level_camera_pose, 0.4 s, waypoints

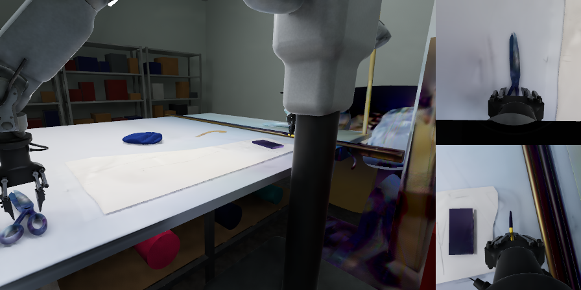R 417 251 1261, -7 99 12, 85 0 53, 9. L -453 283 481, -10 99 10, 66 -1 75, 49. Camera 297, 0 24 97, 100 0 0
R604563565493599512585500553009 L387571370490599510566499575049

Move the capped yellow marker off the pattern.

R607571566493599511585500552000 L386571370490599510566500576053
